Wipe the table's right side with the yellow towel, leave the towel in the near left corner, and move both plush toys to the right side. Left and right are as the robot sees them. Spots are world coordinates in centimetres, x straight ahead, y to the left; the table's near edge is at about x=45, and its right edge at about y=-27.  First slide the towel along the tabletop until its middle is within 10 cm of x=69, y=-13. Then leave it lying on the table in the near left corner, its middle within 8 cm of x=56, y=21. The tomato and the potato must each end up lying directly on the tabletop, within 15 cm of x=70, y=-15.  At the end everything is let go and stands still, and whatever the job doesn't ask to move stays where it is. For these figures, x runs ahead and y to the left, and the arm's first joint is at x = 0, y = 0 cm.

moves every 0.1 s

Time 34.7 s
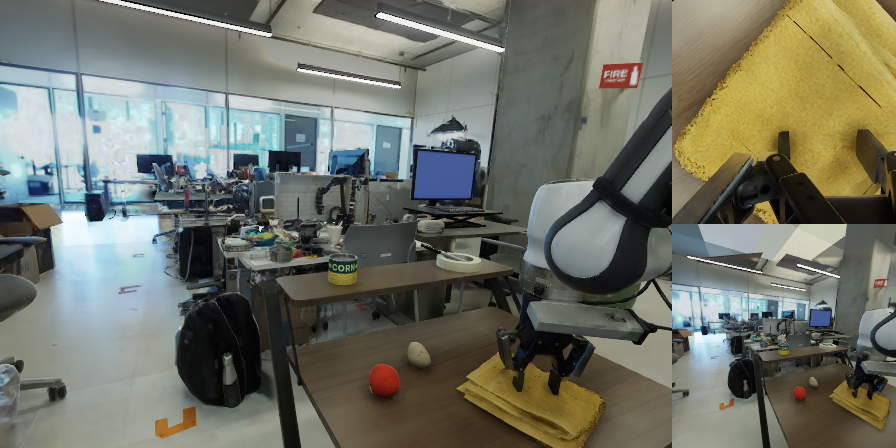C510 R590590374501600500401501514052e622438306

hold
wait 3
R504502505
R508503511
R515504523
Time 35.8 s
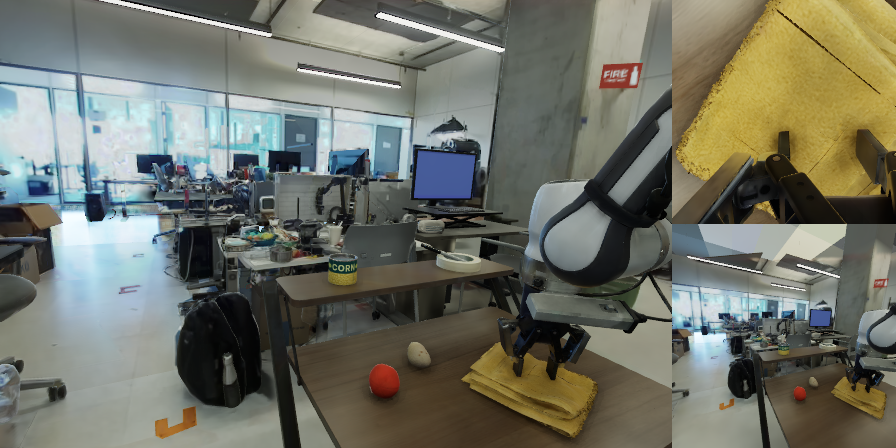C510 R597590386501600503401501516052e625442309

R522508533497498500500
R523509536497500500500
R524509538496502501500
R523509536496503501500
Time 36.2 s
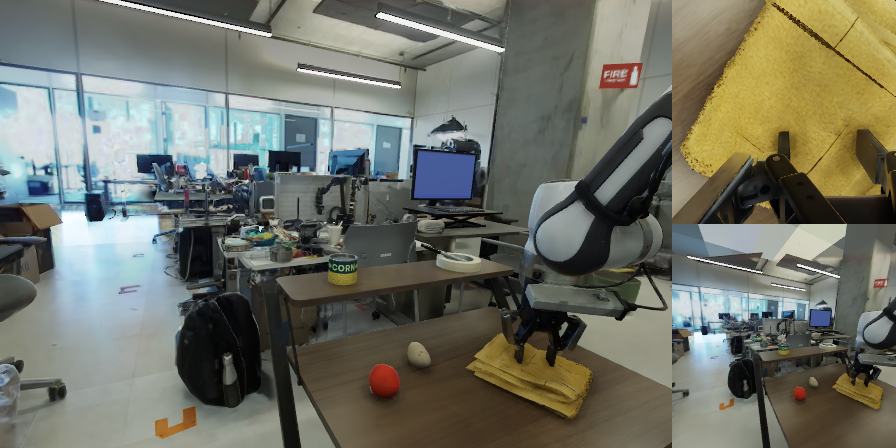C510 R603590397502600503402501519052e629446313

R524510538496504501500
R524511539496505502500
R519511532496504502500
R515512528496503503500
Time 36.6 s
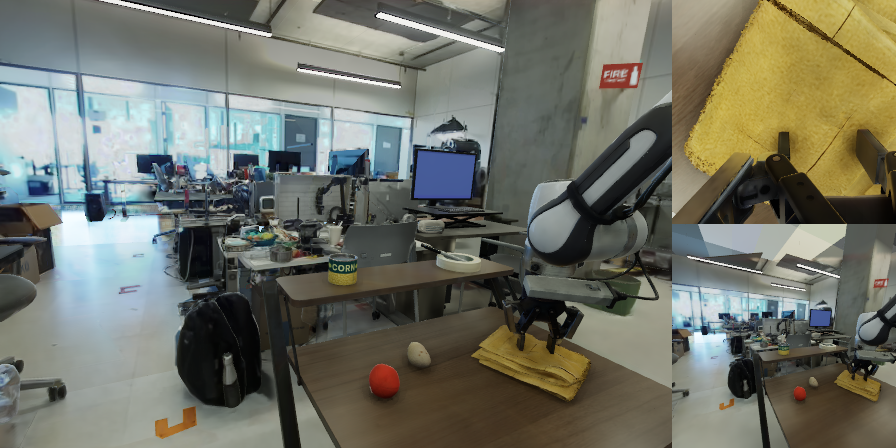C510 R610591408503600502403502524052e632453317

R513512524496503503500
R503512508496503503500
R495512493497503503500
R485512475497504503500
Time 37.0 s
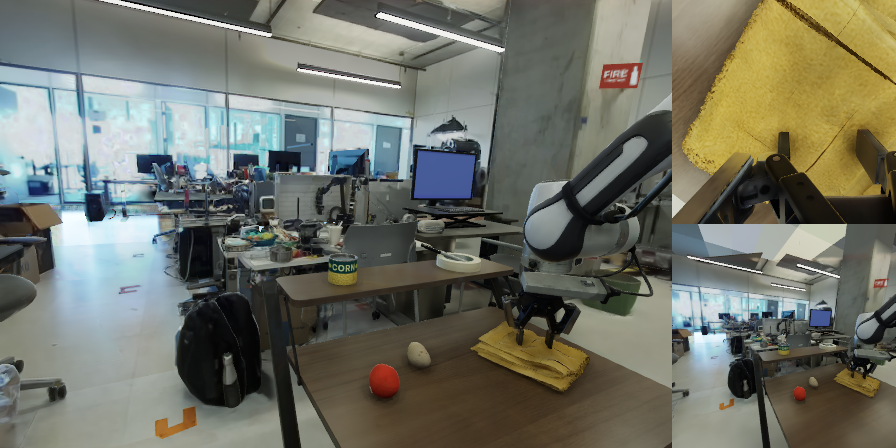C510 R612591412503600502404502526052e633456318

R478512462497506503500
R477511458497506503500
R474510448496507503500
R473510441496508503500
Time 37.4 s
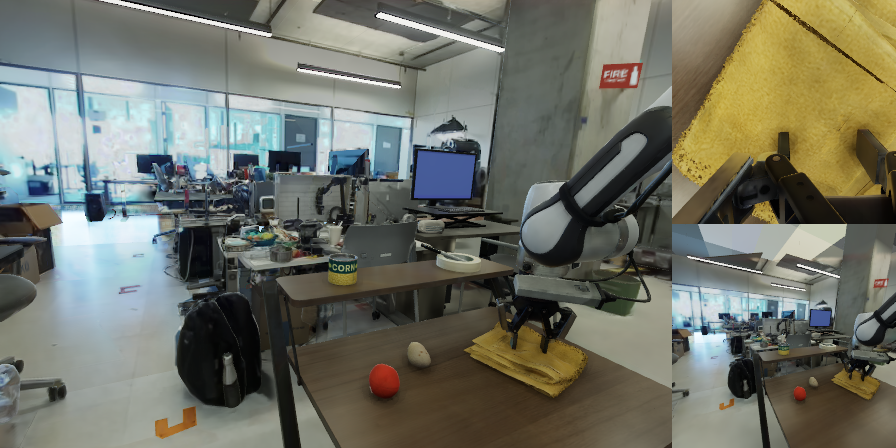C510 R606591407502600503405501530052e630453316

R475509441495508502500
R475507437495508502500
R475507436495508502500
R478506439496508502500
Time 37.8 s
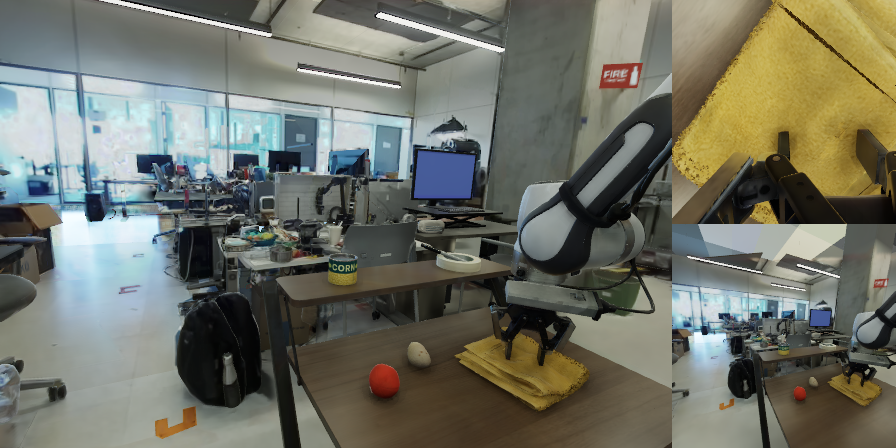C510 R598591397502600503407500536052e625448312

R478506439496506502500
R477505438496505502500
R479504442496504502500
R477503441496503501500
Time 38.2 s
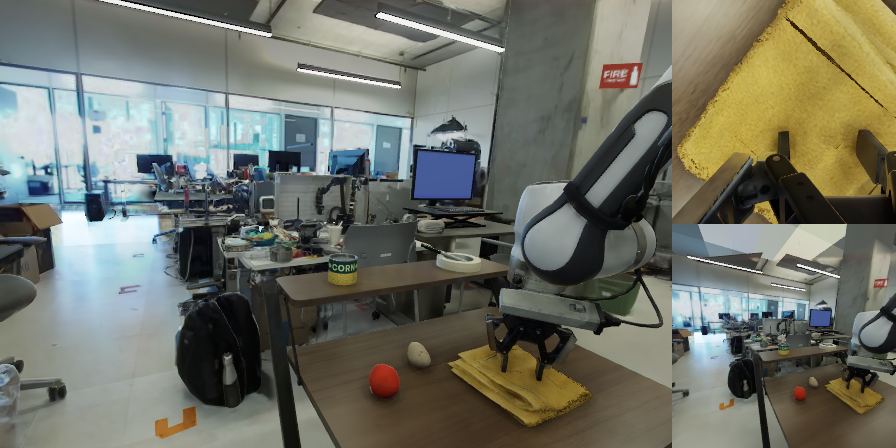C510 R591591387501600503408500538052e621444309

R475502442496503501500
R477501446496503501500
R476501447496502501500
R475501448497502501500
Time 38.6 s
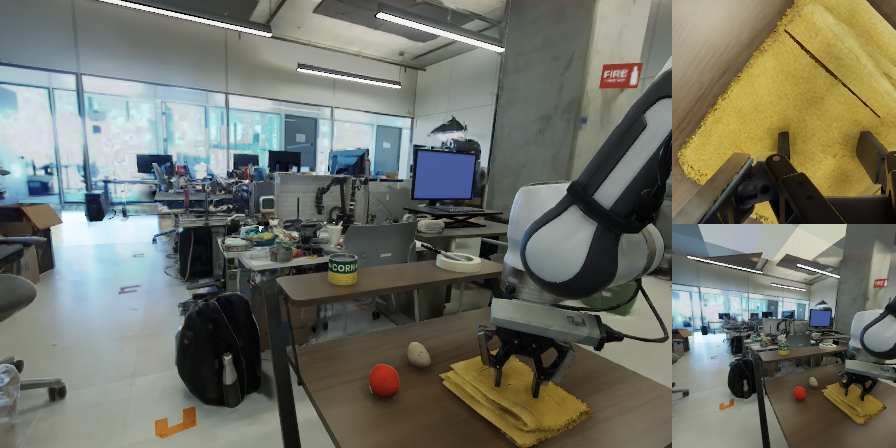C510 R581591374501600502408500538052e616440304

R477501452497502501500
R474501453497502501500
R472501453497503501500
R474501457498503501500
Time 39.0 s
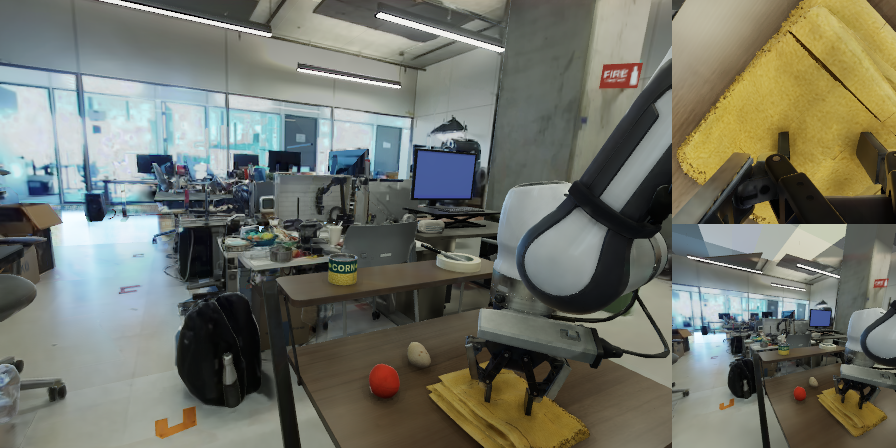C510 R572591364501600501408500539052e611439299

R471501459498502501500
R468502460498502501500
R470502464497502501500
R471502469498502501500
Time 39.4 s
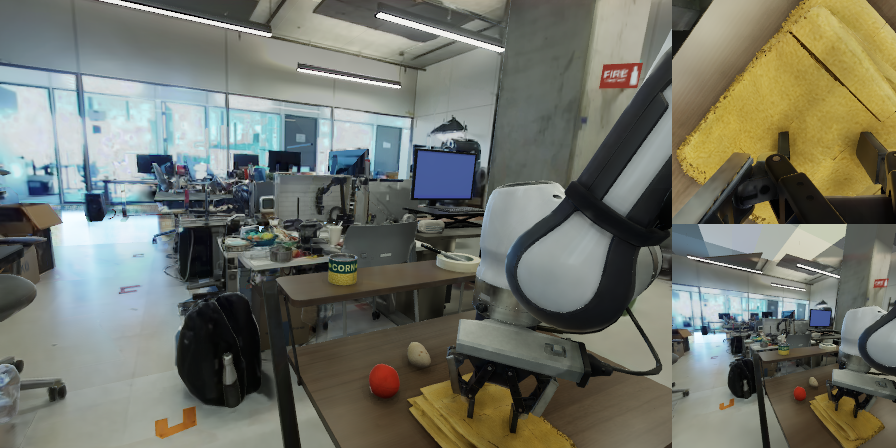C510 R562591355500600501408500538052e606438295

R475503475498502501500
R479504481498502500500
R482504486498503500500
R484505489497503500500
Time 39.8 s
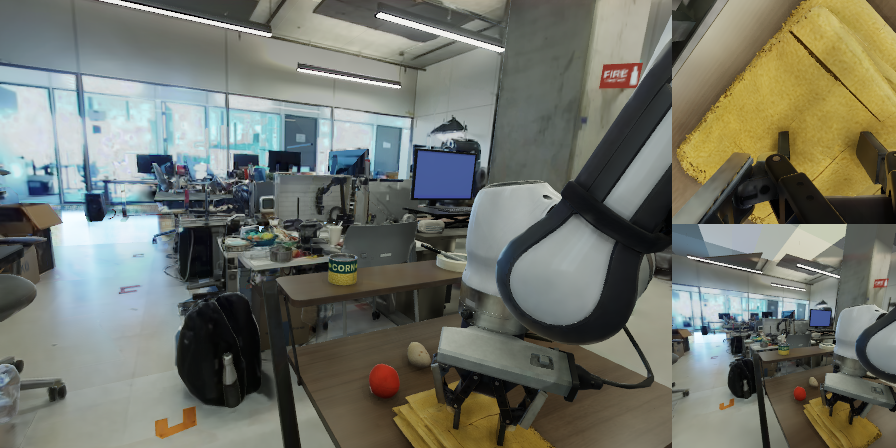C510 R555591350500600502408500539052e603438292

R486506492497502500500
R488506493497502500500
R489507494497502500500
R489507493496502500500
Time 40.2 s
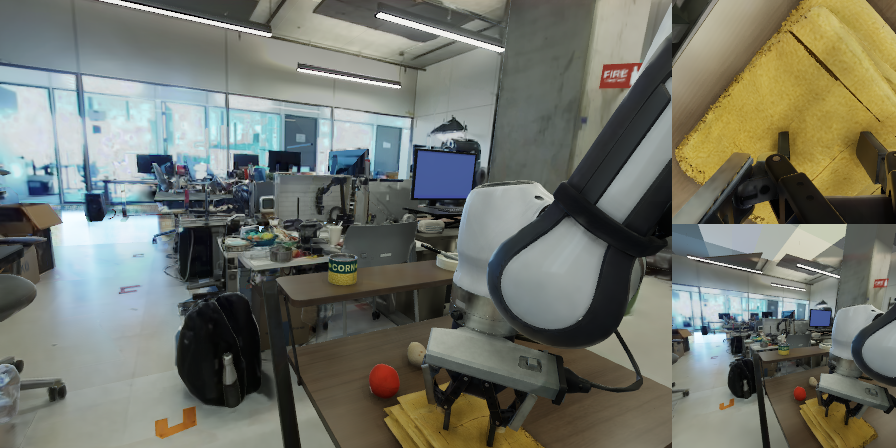C510 R551591350500600503408499539052e601439291

R489507493496502499500
R490507493496502499500
R493507493496502499500
R496508493496502500500
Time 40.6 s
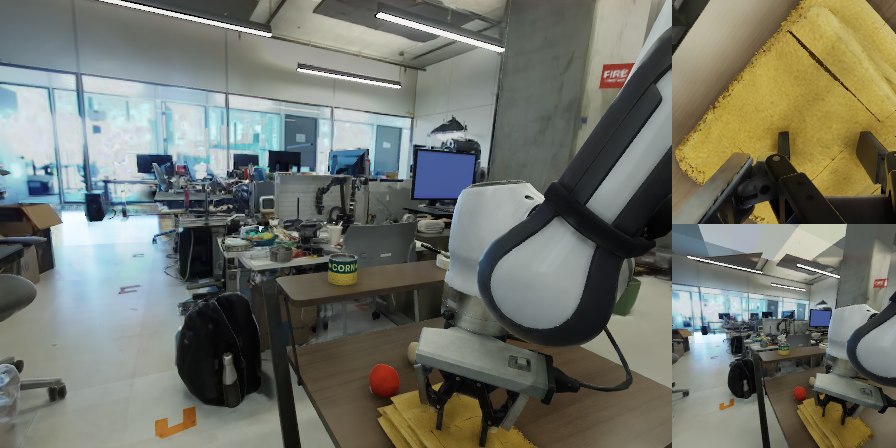C510 R549591350500600502408499539052e600440291

R498508493496502500500
R499508493496502500500
R500500500500500500500
hold
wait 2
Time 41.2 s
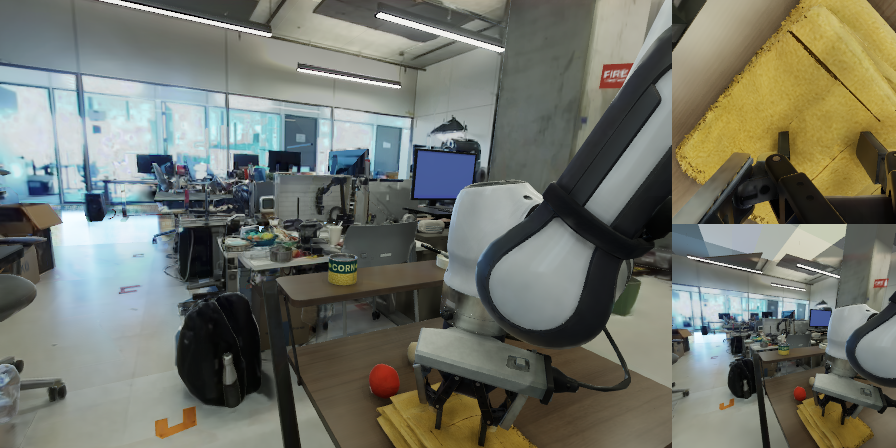C510 R549591350500600503408499539052e600440291

hold
hold
hold
hold
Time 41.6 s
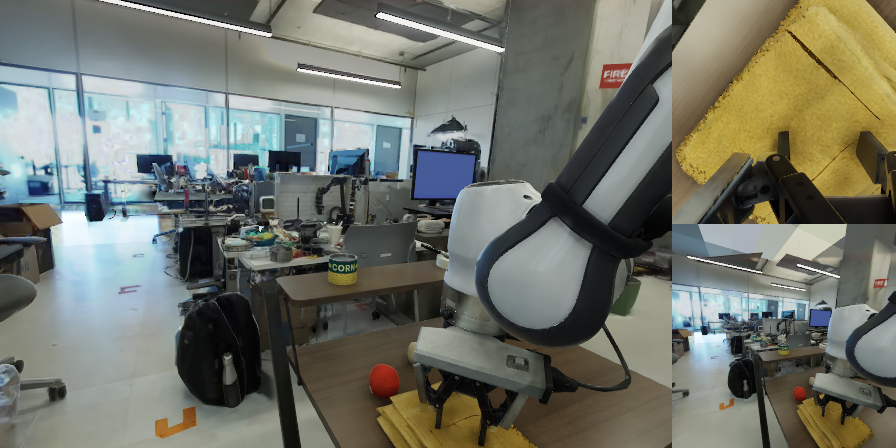C510 R549591350500600503408499540052e600440290

hold
hold
hold
hold
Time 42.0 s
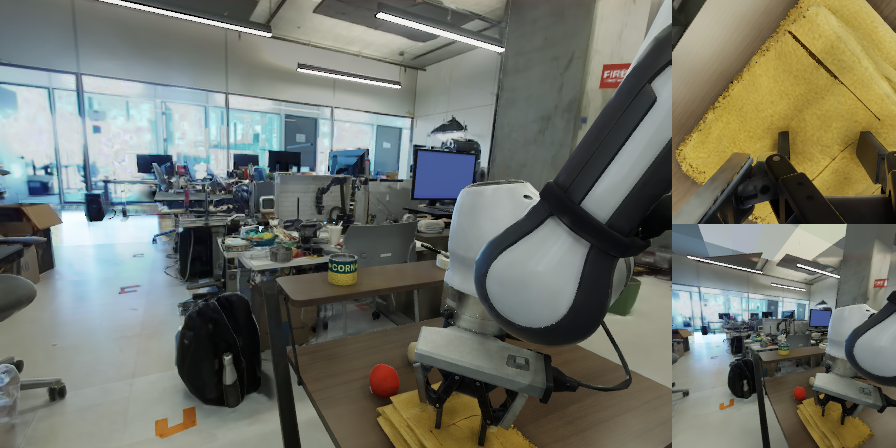C510 R549591350500600503408499540052e600440290

hold
hold
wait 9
R500487499500500500505
R500473499500499500505
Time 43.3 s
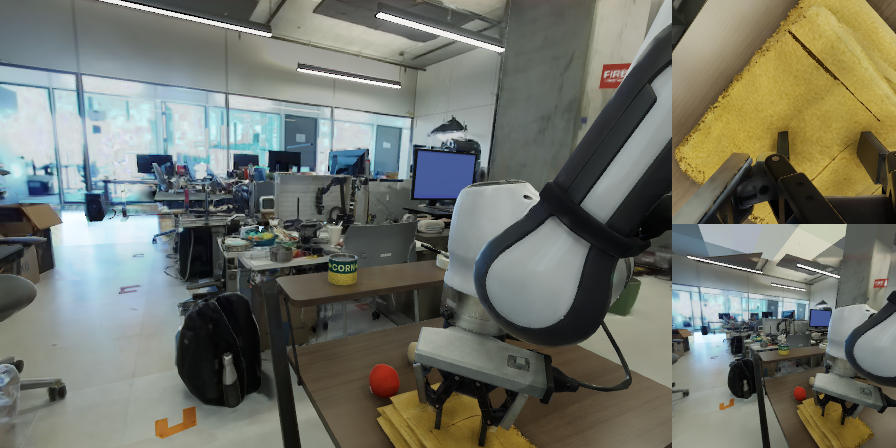C510 R549591350500600503408499539055e600440290

R493456509501495501536
R487441519502491502532
R482446529502489502530
R479457536502489501520
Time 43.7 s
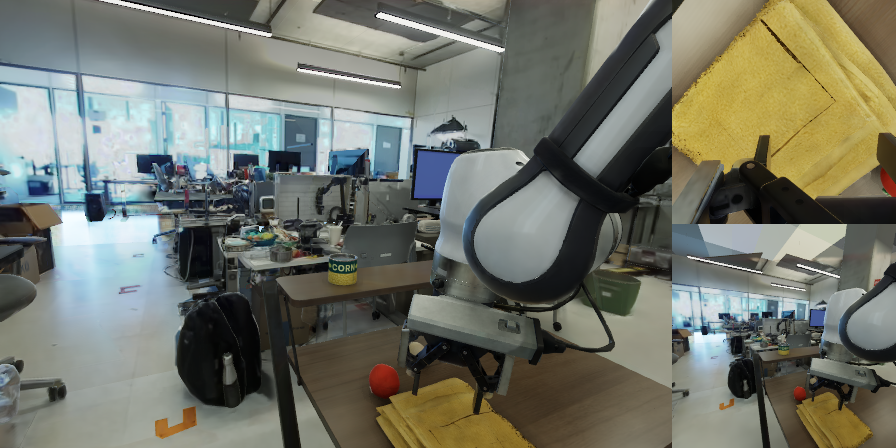C510 R543580355496600505405495532083e602436289

R478472541502490501511
R485485533501492500500
R485493533501493499500
R485497532501493499500
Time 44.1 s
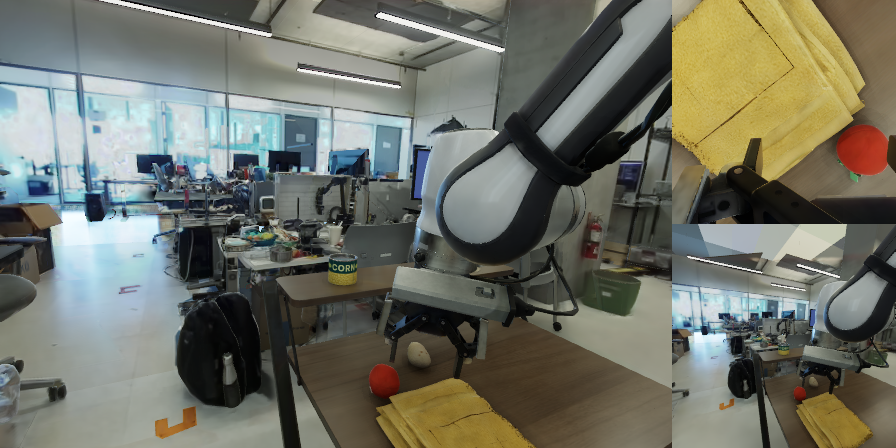C510 R537576363494600506403493525089e602438291

R484497532501493499500
R486496531501494500500
R489496528501495500500
R494495522501496499500
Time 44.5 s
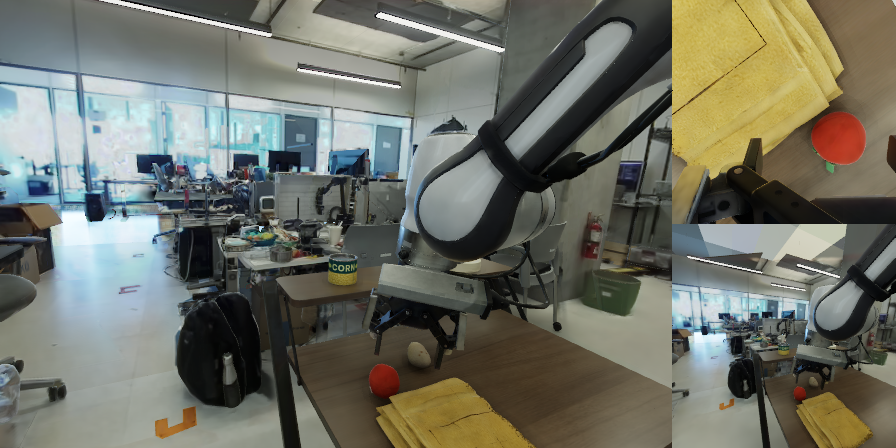C510 R532576369493600507402491520089e601443293

R496494519501496499500
R496494518501497499500
R496493517501497499500
R497493518500497499500
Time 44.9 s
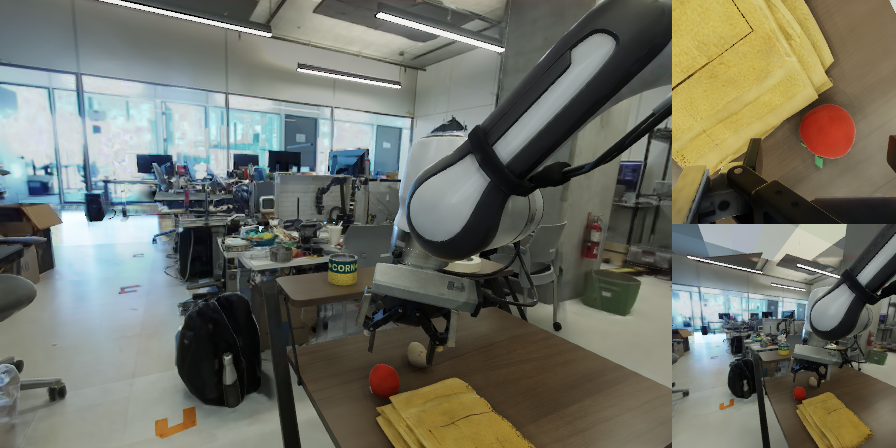C510 R530577371492599507402491518089e600445294

R498493518500497499500
R498493518501497499500
R500493516
R502493513
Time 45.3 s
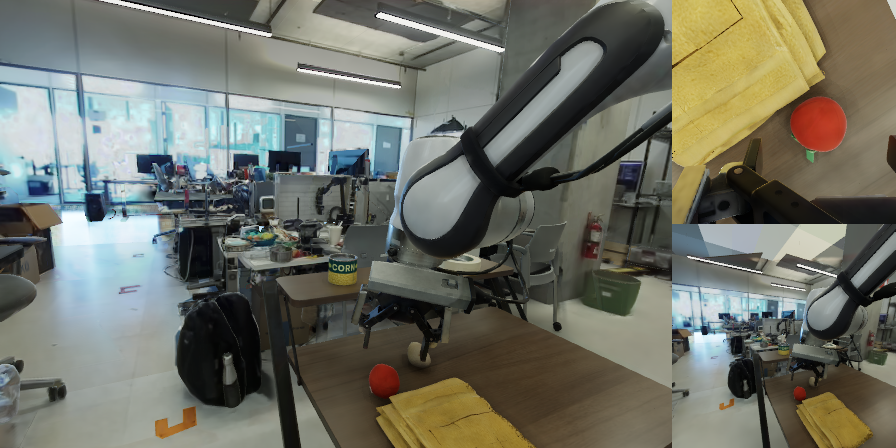C510 R528577373491599507402490516089e600447295

R503493511
R504492510
R504493508
R503495505
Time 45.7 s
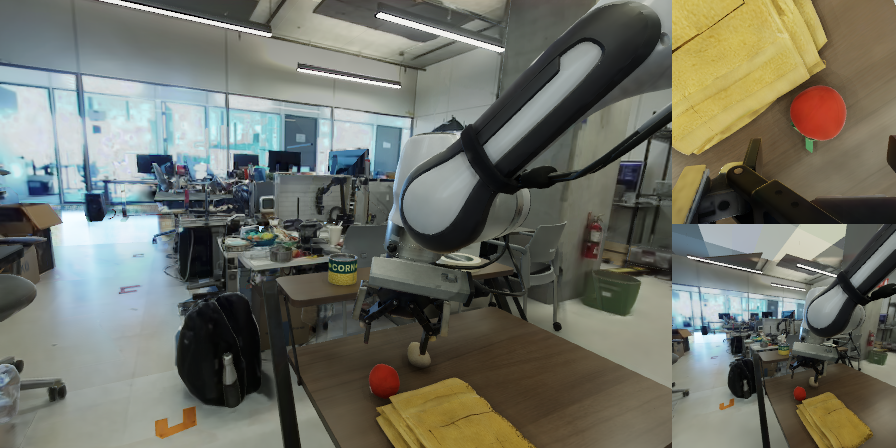C510 R529576376492599508401491514089e601448296

R501498501
hold
R499500497
R500500498
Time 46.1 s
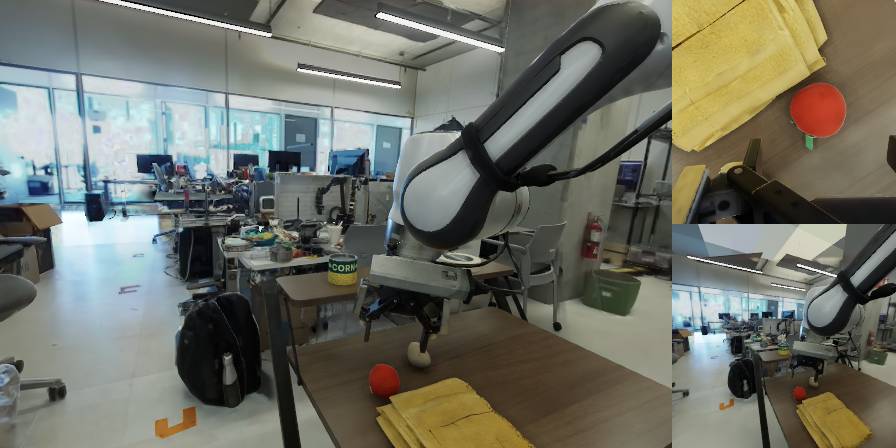C510 R529575376492599508401491514089e601448297

hold
hold
hold
R499510500
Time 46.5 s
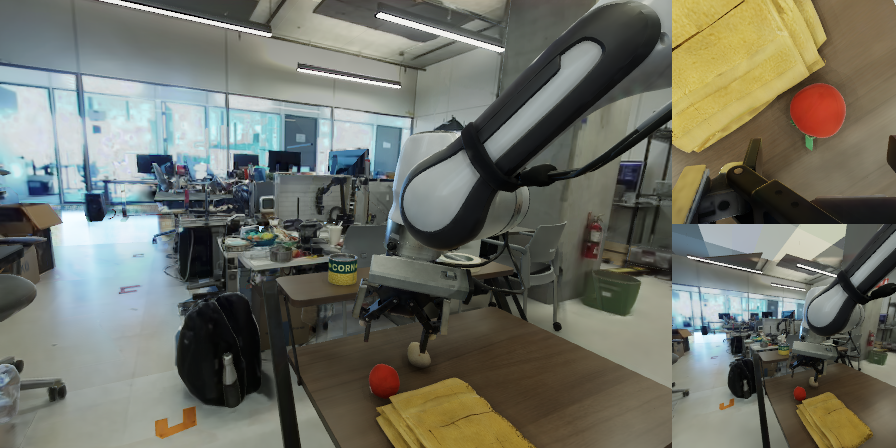C510 R529575376492599508401491514089e601448297

R497520500
R496528501
R494530503
R492528505
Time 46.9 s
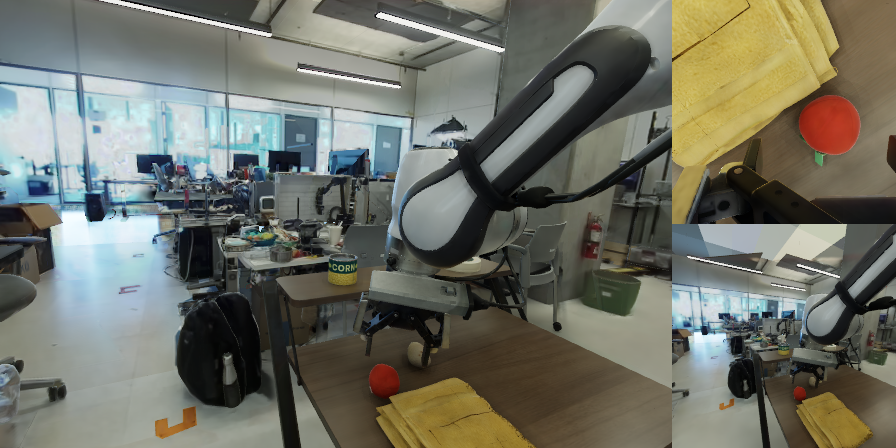C510 R530581375494600506401493515089e600451298

R491523507
R491517507
R491513508
R491511507503500501500
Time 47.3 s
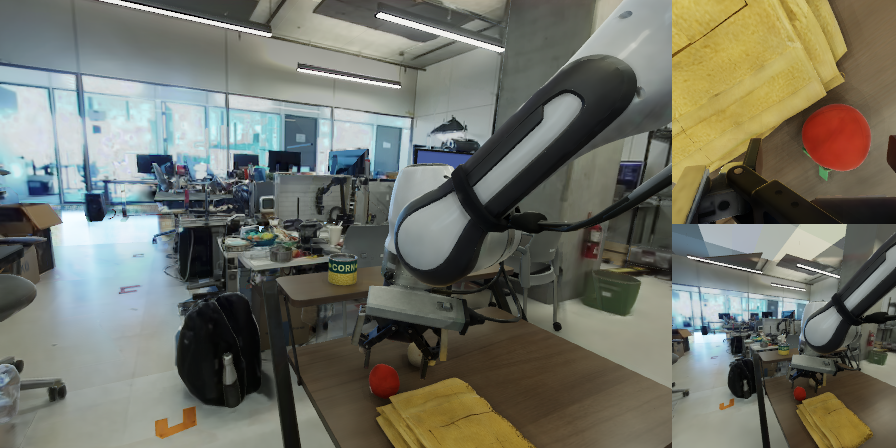C510 R530587375494600505401494515089e599456299

R491511507503500501500
R492512507
R493513507
R494511507
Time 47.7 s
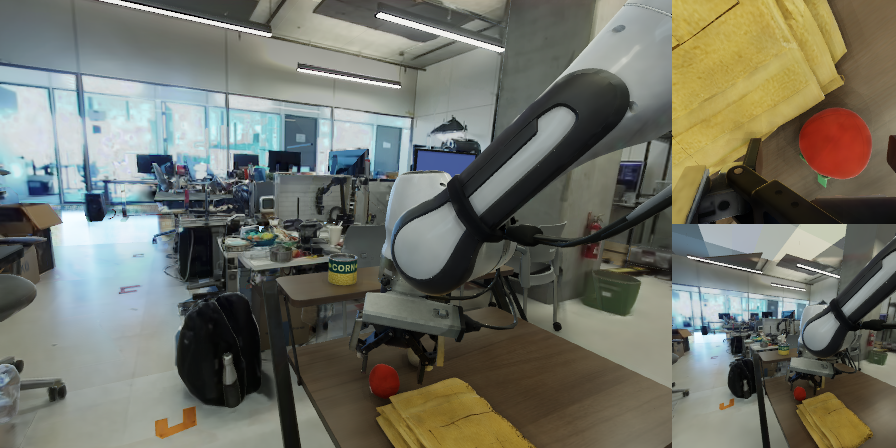C510 R529589375495600506401494515089e598458299

R494508507
R495505507503499502500
R495503506503499502500
R495502506502499502500
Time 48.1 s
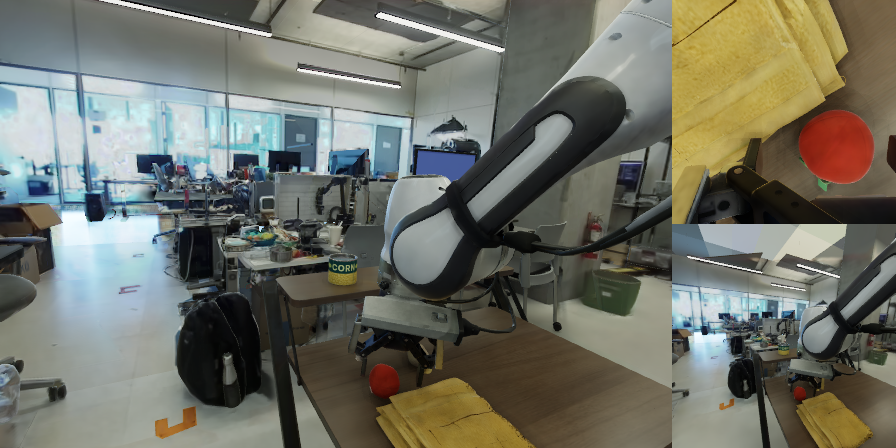C510 R528590376495600506401494515089e598460299

R495502506
R496502505
R498502504
R499502502
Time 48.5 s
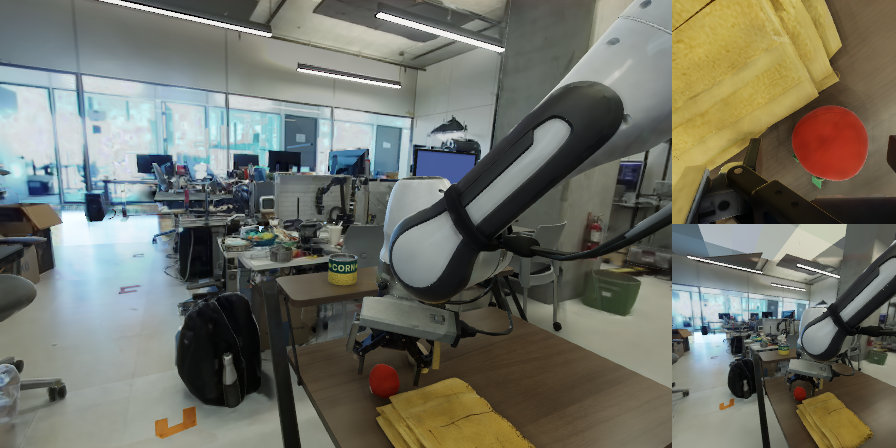C510 R527591377493599507401492515089e598461299

hold
hold
hold
hold
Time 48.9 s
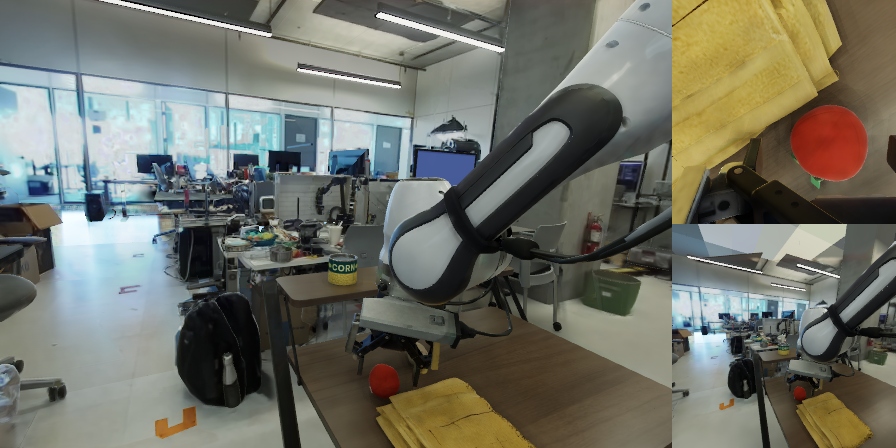C510 R527591377493599508401492514089e598461300

hold
R501499500500500500460
R501499499500501500460
R500499499500501500460
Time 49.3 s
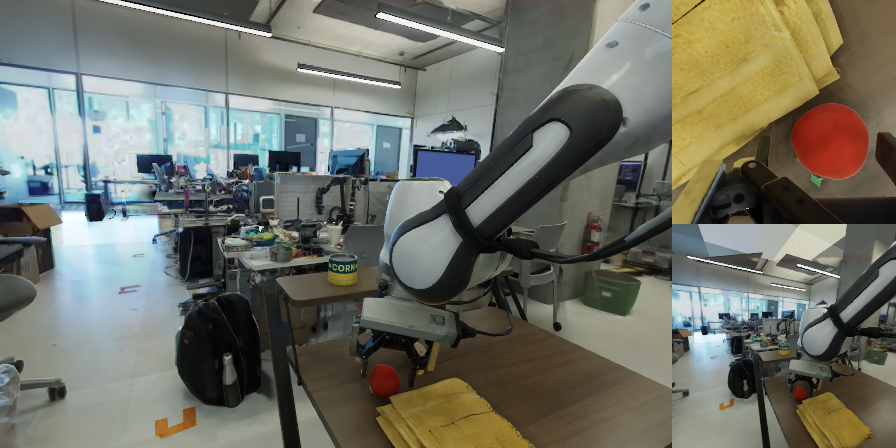C510 R527591377493599508401492514077e598461300

R500499499500501500460
R500499499500501500460
R500499499500501500460
R500499499500501500460
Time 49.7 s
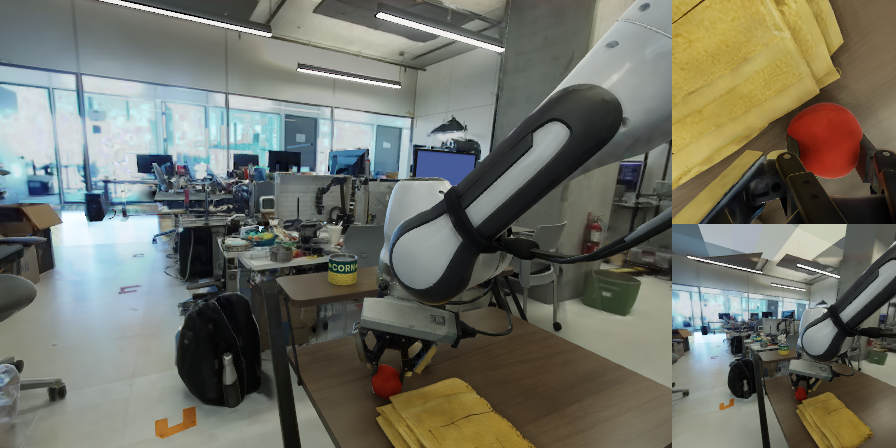C510 R527591377493599508401492514041e598461300

R500499498500501500460
R500499498500501500460
R500499498500501500460
hold
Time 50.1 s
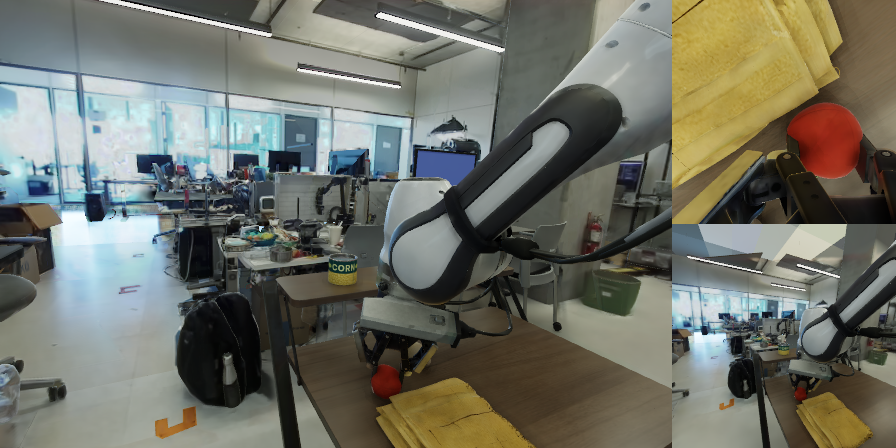C510 R527591377493599508401492514041e598461299

hold
hold
hold
R504489500
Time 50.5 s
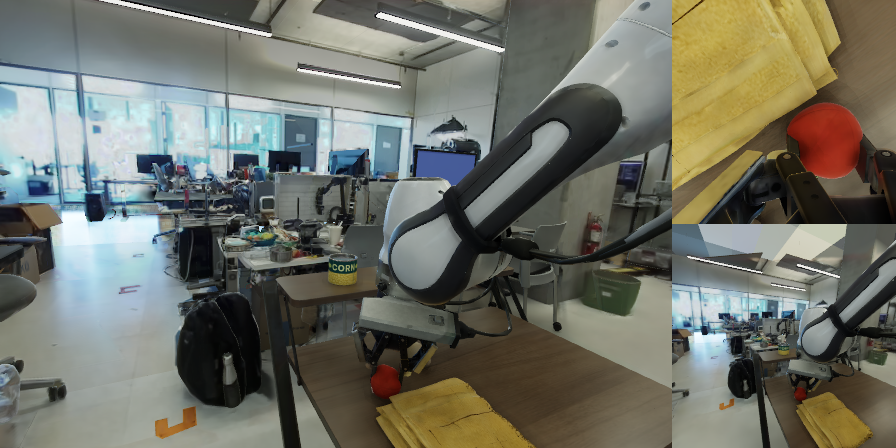C510 R527591377493599508401492514041e598460299

R507478501
R520464507
R533455511
R543458513
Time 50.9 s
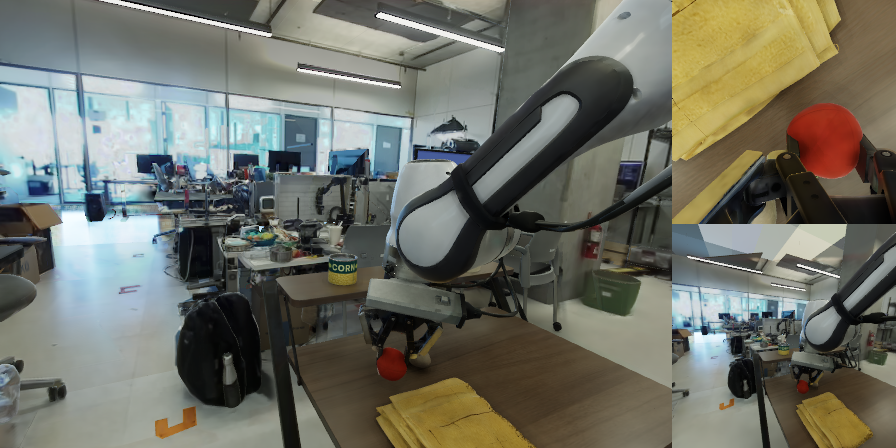C510 R530584380493599510402492516041e599456299

R549465513498498500490
R550472511497497500490
R549479510497497500490
R546483510497496500490
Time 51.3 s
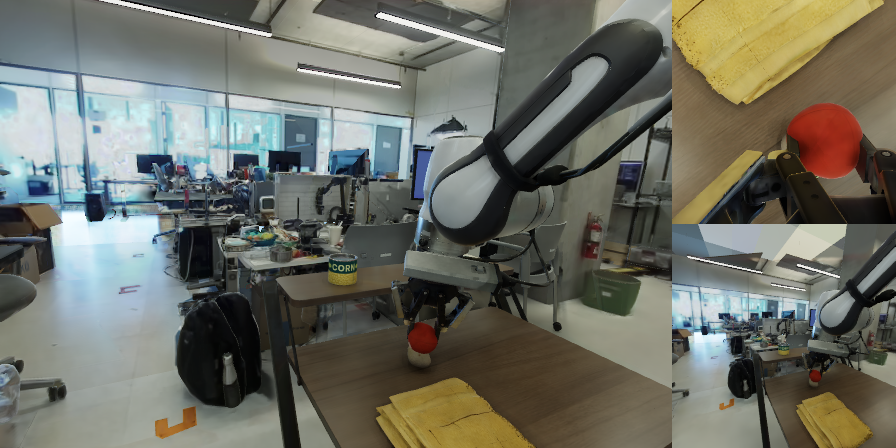C510 R546575387494599510402492517041e607446301

R544485510498496500490
R529489505498496501490
R529490505498496501490
R531491507499496501490
